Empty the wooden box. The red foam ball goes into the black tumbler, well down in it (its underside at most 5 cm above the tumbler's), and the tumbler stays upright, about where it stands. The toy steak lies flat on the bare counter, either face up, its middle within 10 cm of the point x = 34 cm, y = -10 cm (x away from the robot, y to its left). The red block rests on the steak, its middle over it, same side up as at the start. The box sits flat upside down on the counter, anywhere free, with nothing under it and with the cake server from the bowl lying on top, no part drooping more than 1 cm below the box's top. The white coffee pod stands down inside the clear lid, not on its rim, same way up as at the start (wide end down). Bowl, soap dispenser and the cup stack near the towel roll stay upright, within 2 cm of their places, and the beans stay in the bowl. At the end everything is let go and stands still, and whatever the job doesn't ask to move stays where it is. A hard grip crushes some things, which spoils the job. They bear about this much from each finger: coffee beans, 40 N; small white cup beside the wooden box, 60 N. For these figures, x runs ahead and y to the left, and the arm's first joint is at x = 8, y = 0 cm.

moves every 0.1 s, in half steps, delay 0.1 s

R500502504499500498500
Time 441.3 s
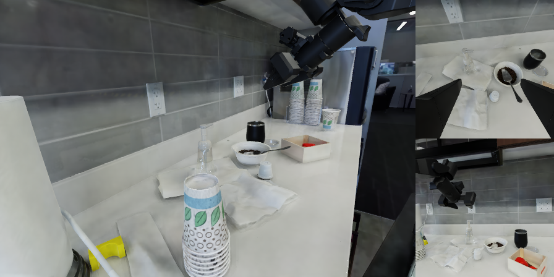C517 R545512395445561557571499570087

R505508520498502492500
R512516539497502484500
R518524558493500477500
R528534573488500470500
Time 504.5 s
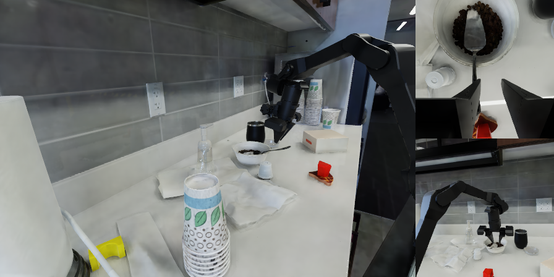C517 R562562430483597515563500578030

R484492481494488496500
R494498492
hold
hold
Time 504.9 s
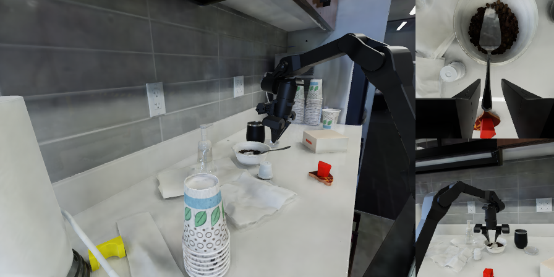C517 R559560427484598509557501582030

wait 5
R496510502500504500500
R491522504498506501500
R489528505500508500500
R491526504500506500500
R495528503
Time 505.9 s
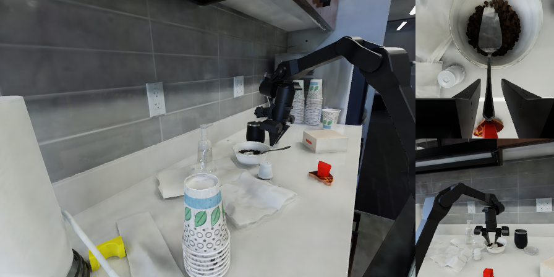C517 R557564427484598510560502580030

R496528500500504500500
R498528501
R500518500500502500492
R500510500500500500492
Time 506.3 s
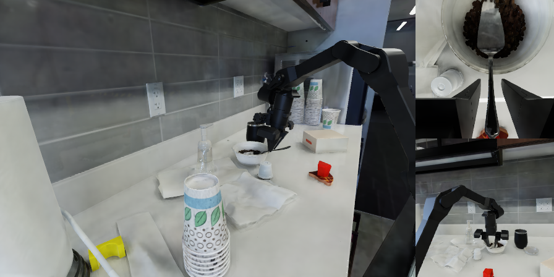C517 R556569428484598510562502579027

R500504500500500500476
R499500503500500500481
R500502500500500500490
R500500500500500500495
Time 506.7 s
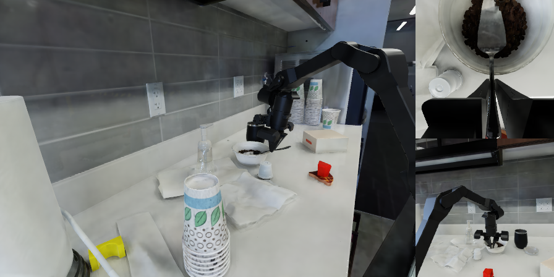C517 R556570428484598510562502579006

R502502499500500500495
R500500500500500500495
R505490497
R509480491
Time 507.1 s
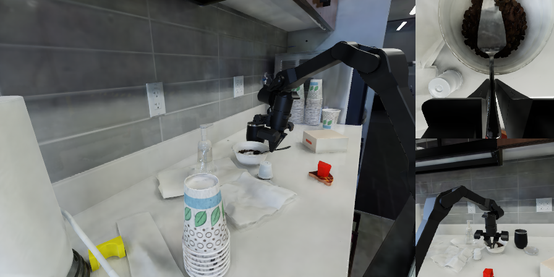C517 R556570427484598510562502579006

R513474490
R508484494
R504482498502500504495
R500476500505500506495
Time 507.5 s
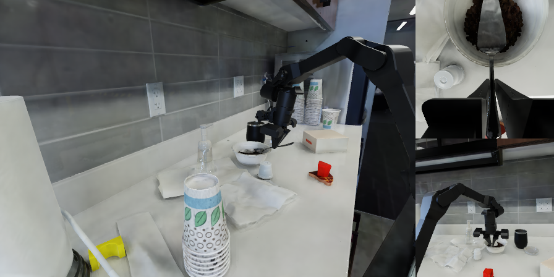C517 R558567426484598510562502579006

R498468501505500506495
R500470500504500505495
R500470500505500506495
R500474500504500505495
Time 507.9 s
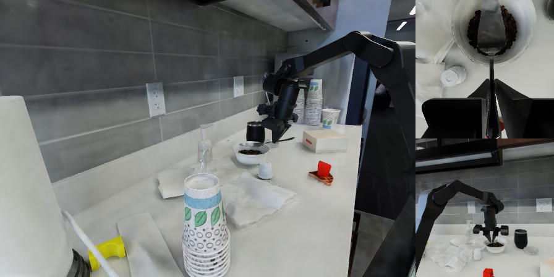C517 R558561426480597514562502579006

R500476500504500505495
R498472501504500505495
R500470500504500505495
R501468502505500506495
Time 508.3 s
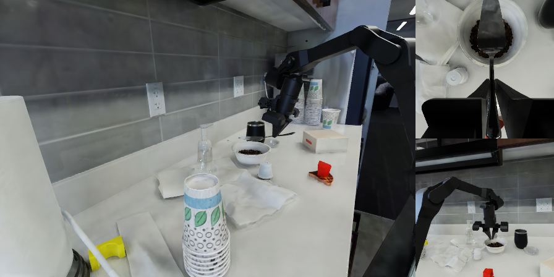C517 R558555426477596517562501579006

R500468500505500506495
R500478500
R500478500502500504495
R500476500503500505495
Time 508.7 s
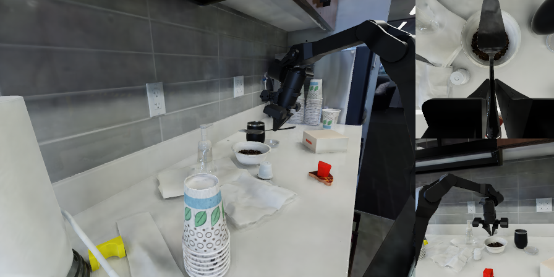C517 R558550427474595519562501578006

R498474501504500505495
R500486500
R501496502
hold
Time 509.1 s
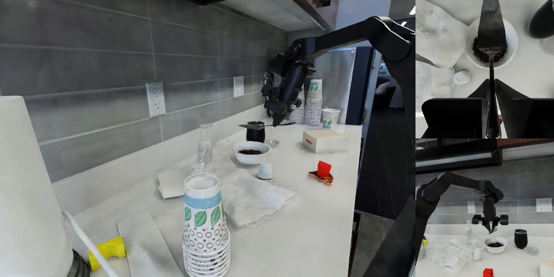C517 R558547427472594521562501578006

hold
R512502512500504500495
R547508540500516500495
R598518576501532502495
R646530599501546502495
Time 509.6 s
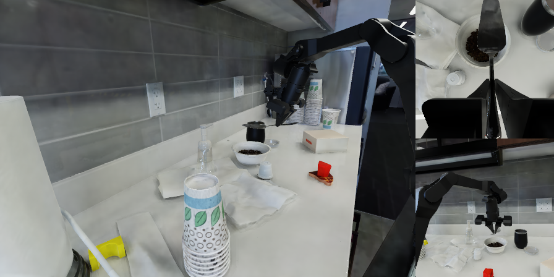C517 R564548432473594523567501574006

R688536603500554500495
R713540590500556500495
R720542568500556500495
R707538544500550500495
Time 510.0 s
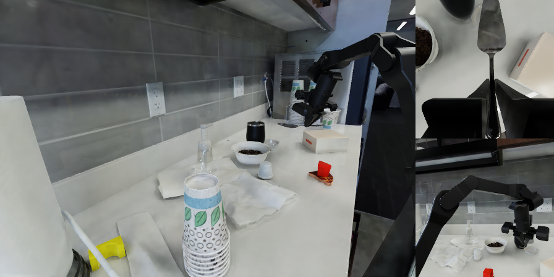C517 R601556451483594531589502545006

R668530523501540502495
R604520509502524499495
R541510503502510499495
R504502500
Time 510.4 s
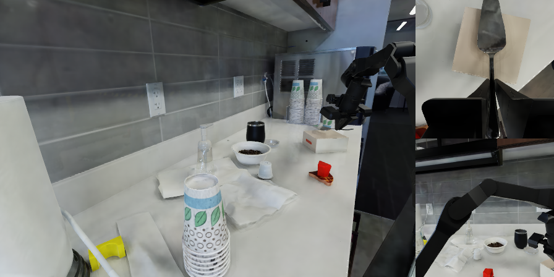C517 R630561455491594534598501522006

hold
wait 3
R499510503
R503520505
R503524505
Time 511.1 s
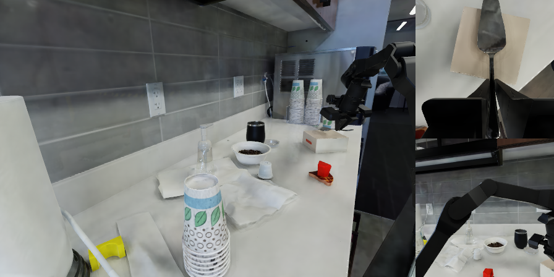C517 R630562455491593535598501522006

R500520504
R501514502
R500508500
R500506500498500501525
